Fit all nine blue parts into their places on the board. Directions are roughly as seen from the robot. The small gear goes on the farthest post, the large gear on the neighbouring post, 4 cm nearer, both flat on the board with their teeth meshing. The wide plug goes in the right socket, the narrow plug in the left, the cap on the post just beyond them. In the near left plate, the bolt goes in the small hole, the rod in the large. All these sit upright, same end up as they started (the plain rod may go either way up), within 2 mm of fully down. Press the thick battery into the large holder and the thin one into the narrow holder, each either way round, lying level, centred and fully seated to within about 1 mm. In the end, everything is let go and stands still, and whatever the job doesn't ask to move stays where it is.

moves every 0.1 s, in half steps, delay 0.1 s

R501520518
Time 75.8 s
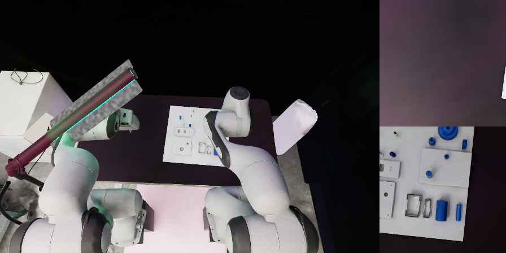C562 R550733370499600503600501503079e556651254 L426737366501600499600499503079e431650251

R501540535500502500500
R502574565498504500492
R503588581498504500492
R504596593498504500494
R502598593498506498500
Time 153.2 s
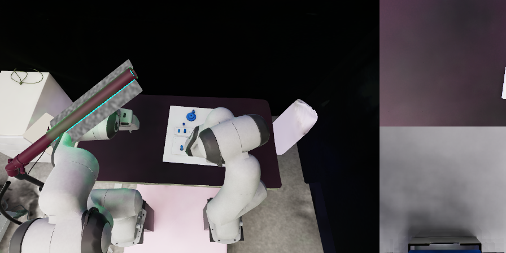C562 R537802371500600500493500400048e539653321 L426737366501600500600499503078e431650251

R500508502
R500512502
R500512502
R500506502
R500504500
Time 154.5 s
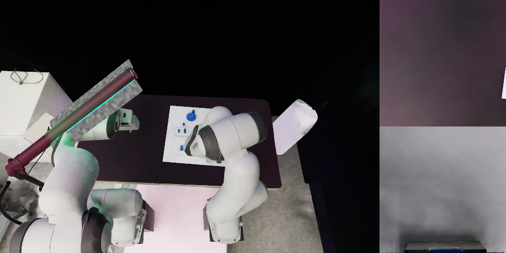C562 R537804371500600501493500400048e539655324 L426737366501600500600499503078e431650251

R500500500500500500507
R500494500500500500507
R500488500
R500488498500500500473
R500492498500500500473
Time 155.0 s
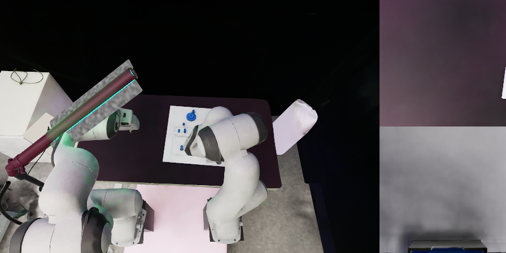C562 R537803371500600501493501400048e539654323 L426737366501600500600499503078e431650251

R502498498500500500486
R500500500500500500508
hold
hold
hold
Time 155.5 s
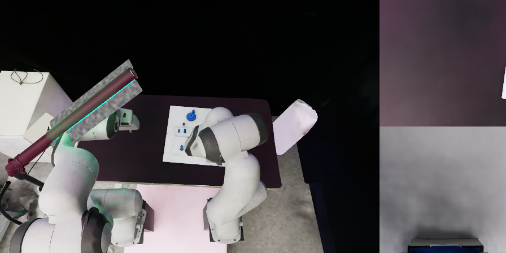C562 R537803371500600501493501400027e539654322 L426737366501600500600499503078e431650251

R500502500
R500506500
R500506500
R500506500
R498504500
R500506500
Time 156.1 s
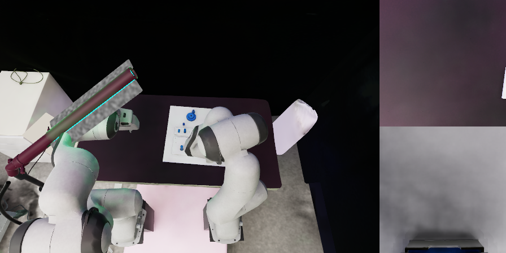C562 R537804370500600501493501400027e539654323 L426737366501600500600499503078e431650251

R500506502
R500506502
R500500500
hold
hold
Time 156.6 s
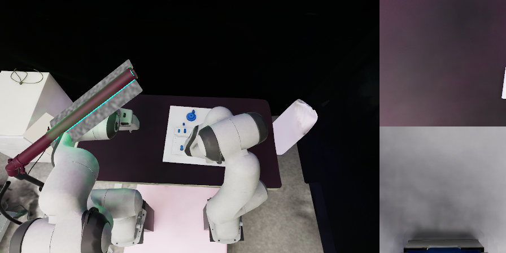C562 R537804370500600501493501400027e539654323 L426737366501600500600499503078e431650251

hold
R500476500
R500452500
R487412509
R478396514
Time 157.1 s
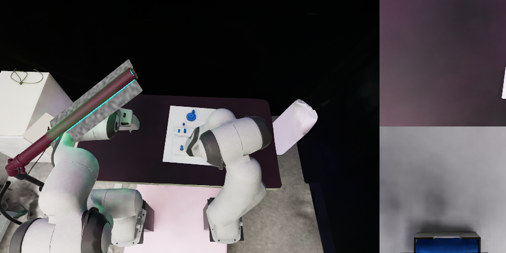C562 R537798371500600501493501400027e541651316 L426737366501600500600499503078e431650251

R458394537500500500515e589470413
R441394554500500498515e560484440
R429404565498500498521
R426418561498500498510
R430418560500502500519
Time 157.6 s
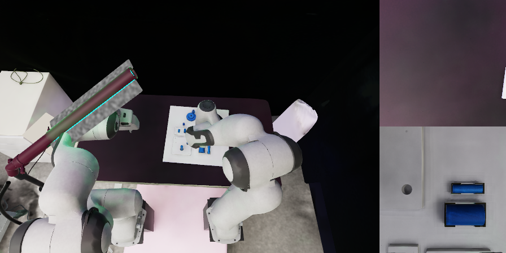C562 R524772383500600501493501400049e555645300 L426737366501600500600499503078e431650251

R430412560498502500512
R434416558498500500518
R437424555498500500510
R455450539500500498511
R467464527
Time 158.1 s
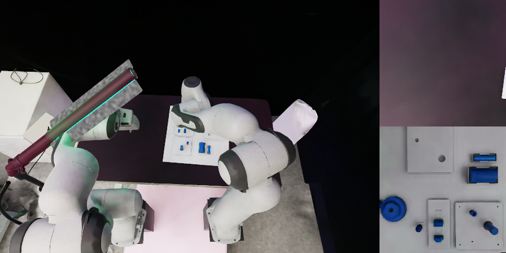C562 R507752397500600502492502400074e552645300 L426737366501600500600499503078e431650251

R486484511
R494496503
hold
hold
hold
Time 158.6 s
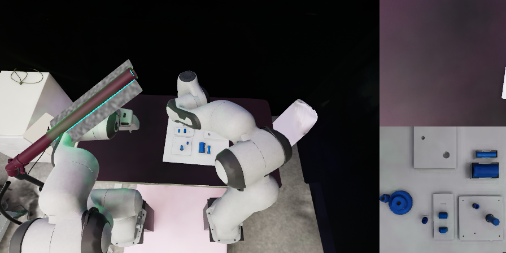C562 R505748400501600501493501400076e550645302 L426737366501600500600499503078e431650251

hold
hold
hold
hold
hold
